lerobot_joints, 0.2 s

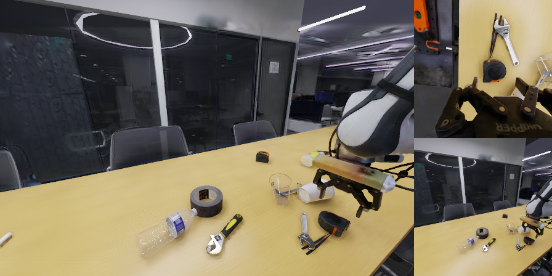R joints -29 -5 9 -160 -1 156 61, 359 -130 88, 0 1 -100, 99 17 0, 84. Camera 159 391 441, 88 -37 -30, -39 -92 -2
{"j1.pos": -29.5, "j2.pos": -5.0, "j3.pos": 9.4, "j4.pos": -160.0, "j5.pos": -1.1, "j6.pos": 156.0, "j7.pos": 60.9, "grip.pos": 100}

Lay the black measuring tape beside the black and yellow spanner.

{"j1.pos": -30.0, "j2.pos": -4.0, "j3.pos": 9.4, "j4.pos": -158.8, "j5.pos": -2.9, "j6.pos": 156.0, "j7.pos": 63.3, "grip.pos": 100}
